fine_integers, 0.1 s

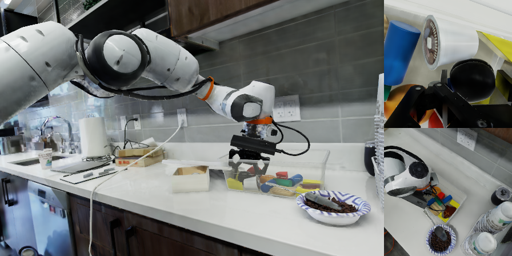R 741 -178 28, 5 29 -95, -28 92 27, 66. Camera 0 -520 279, 80 60 -6, 59 -80 -10
74130,-17825,2759,-4151,29867,4366,6586

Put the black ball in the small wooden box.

74121,-17870,2759,-4172,29856,4352,6618
